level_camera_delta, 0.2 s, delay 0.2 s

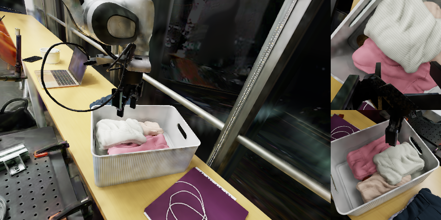R -71 319 503, 0 100 -3, 40 2 92, 72. Camera 548, 11 49 86, 98 -21 0

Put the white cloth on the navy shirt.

R506497492503501500499
